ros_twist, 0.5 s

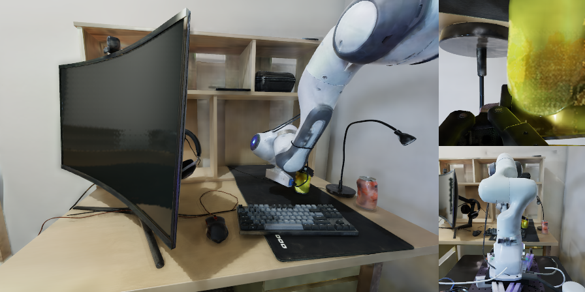R 737 -137 100, 24 -85 -48, 96 27 0, 63. Camera 20 398 367, 97 -16 -18, -17 -99 1

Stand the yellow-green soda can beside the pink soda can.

twist: {linear: {x: 0.000, y: 0.000, z: 0.050}, angular: {x: 0.00, y: -0.01, z: 0.00}}
gripper: {position: 0.063}
